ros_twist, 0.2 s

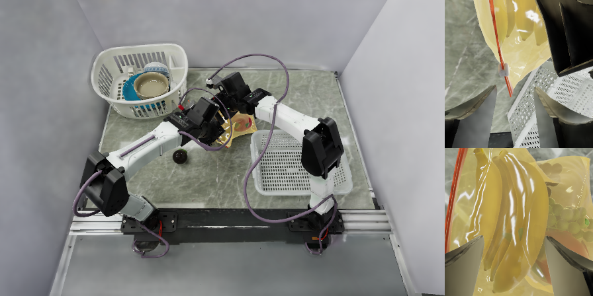R 394 45 144, 47 52 -71, 75 -66 1, 64. L 277 53 158, 50 -26 -82, 47 -72 51, 41. Camera -173 44 923, 47 -1 -88, 0 -100 1

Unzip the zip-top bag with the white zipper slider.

right_twist: {linear: {x: 0.000, y: 0.000, z: 0.000}, angular: {x: 0.00, y: 0.00, z: 0.00}}
right_gripper: {position: 0.064}
left_twist: {linear: {x: 0.015, y: -0.008, z: -0.023}, angular: {x: 0.00, y: -0.01, z: 0.00}}
left_gripper: {position: 0.042}
